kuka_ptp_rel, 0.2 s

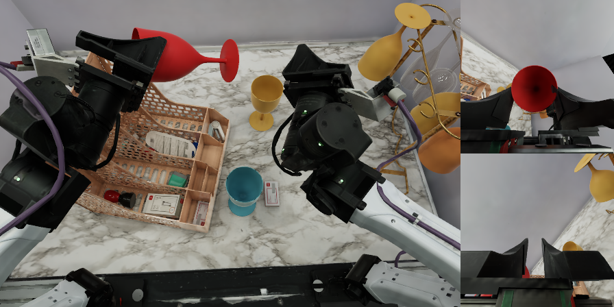R joints 44 72 60 26 66 45, 359 -158 401, 92 -38 8, -14 -51 -85, 29. L joints -32 67 71 -5 -17 -64, 353 109 424, 97 -26 -2, -10 -44 89, 82. Camera 17 -9 797, 40 -1 -92, -5 -100 -1

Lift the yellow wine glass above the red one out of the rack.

R: PTP_REL {A1 -3.64, A2 1.80, A3 -1.07, A4 4.76, A5 -0.55, A6 -7.26}
R: GRIP(29.3)
L: PTP_REL {A1 -2.17, A2 -4.57, A3 -3.28, A4 -1.24, A5 1.25, A6 5.62}
L: GRIP(41.0)
